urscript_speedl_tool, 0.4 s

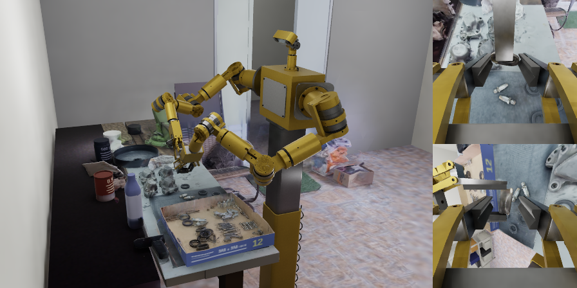R -156 733 1698, 23 71 -67, -25 70 66, 43. L -148 740 1680, -25 71 66, 94 1 34, 44. Camera 869, 0 34 94, 100 0 0

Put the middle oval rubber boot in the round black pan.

speedl(in_tool([0.001, -0.003, 0.028, 0.00, 0.00, 0.01]), a=5) # right
rq_move(247) # right
speedl(in_tool([0.000, 0.000, 0.000, 0.00, 0.00, 0.00]), a=5) # left
rq_move(164) # left
